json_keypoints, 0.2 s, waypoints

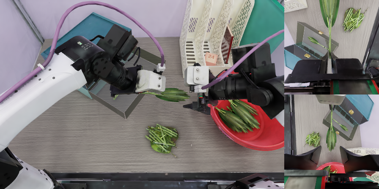R 267 -121 239, 26 79 -55, 94 -7 33, 71. L 294 55 214, 19 -44 -88, -97 9 -25, 6. Camera -7 4 707, 50 2 -86, 1 -100 -2
{"right": {"points": [235.8, -216.4, 305.3, 223.8, -117.8, 223.9, 309.5, -124.6, 254.1]}, "left": {"points": [271.8, 107.1, 319.5, 281.2, 55.8, 210.7, 306.8, 53.5, 217.2]}}

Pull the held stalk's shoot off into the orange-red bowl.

{"right": {"points": [248.1, -200.8, 277.8, 236.2, -101.5, 197.1, 322.7, -109.5, 226.8]}, "left": {"points": [271.5, 106.7, 319.8, 283.9, 55.9, 211.2, 304.7, 54.2, 216.5]}}
